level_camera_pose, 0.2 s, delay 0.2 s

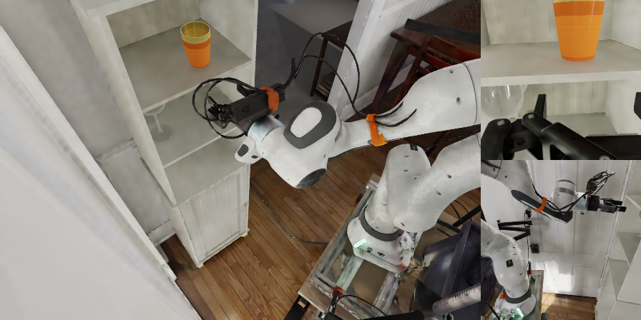R -45 529 605, -57 5 82, 82 2 57, 88. Camera 1385, 0 81 59, 100 0 0
R489632401443505582582502557088

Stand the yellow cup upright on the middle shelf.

R489606404444499583583500556087
